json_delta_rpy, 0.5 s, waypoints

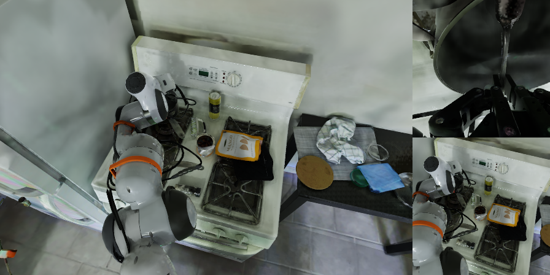R 860 324 120, 62 2 -79, 18 97 16, 10. Camera 179 -9 891, 53 11 -84, 21 -98 0

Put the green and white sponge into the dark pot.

{"arm": {"position": {"x": -1.8, "y": -0.4, "z": 0.6}, "rotation": {"roll": -1.0, "pitch": -1.2, "yaw": 0.1}, "grip": 0.36}}
